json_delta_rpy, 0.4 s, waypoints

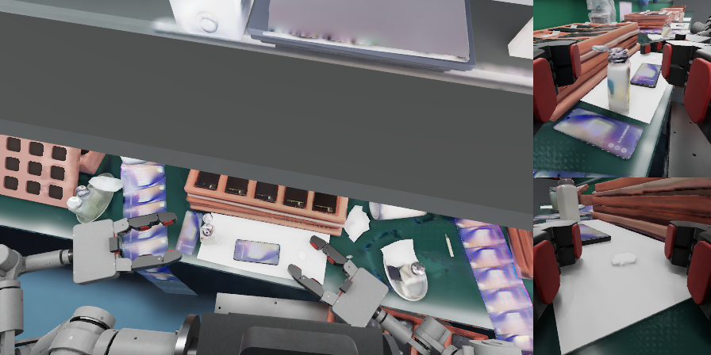R 309 -71 29, 57 82 -4, 82 -57 -2, 106. L 306 353 146, 32 -94 -13, -95 -31 -6, 106. Camera 79 54 1171, 41 2 -91, 9 -100 2

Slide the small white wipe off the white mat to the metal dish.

{"right": {"position": {"x": 1.5, "y": -2.1, "z": -4.6}, "rotation": {"roll": -0.1, "pitch": -0.1, "yaw": 1.2}}, "left": {"position": {"x": -0.3, "y": 0.5, "z": -4.1}, "rotation": {"roll": -0.1, "pitch": 0.2, "yaw": -0.1}}}
